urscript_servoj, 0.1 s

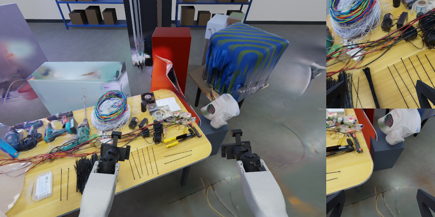R joints 5 -9 0 98 -1 -41 1, 601 -291 290, 79 -7 -61, 2 -99 13, 89. L joints -5 10 -1 -97 0 40 1, 599 290 279, 78 8 -62, -3 -99 -16, 89. Torso joints -40. Base. Camera 156 60 1009, 70 0 -71, 0 -100 0
servoj([0.0889, -0.1614, -0.0041, 1.7075, -0.0141, -0.7147, 0.0133]) # right
rq_move(2) # right
servoj([-0.0948, 0.1694, -0.0105, -1.6904, -0.0075, 0.6973, 0.0105]) # left
rq_move(2) # left
set_torso([-0.040])
set_base([0.000, 0.000, 0.0000])

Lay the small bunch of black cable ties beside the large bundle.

set_base([0.010, 0.000, -0.0072])
